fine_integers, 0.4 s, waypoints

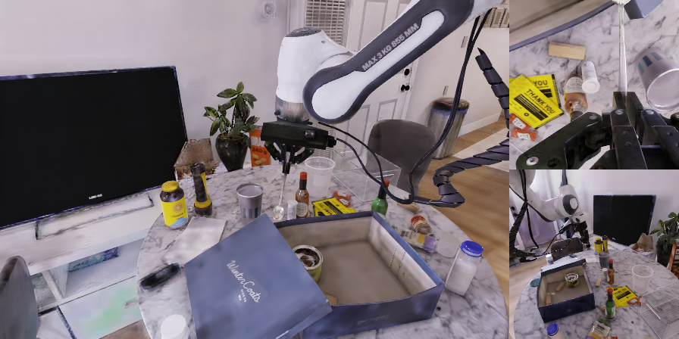R 678 93 261, 20 -14 -97, 84 54 9, 9. Camera 265 607 583, 65 -62 -44, -70 -72 -2
67792,9339,26086,13998,25343,-449,869

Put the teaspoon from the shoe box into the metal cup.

80892,9969,28425,9463,25141,-2146,24
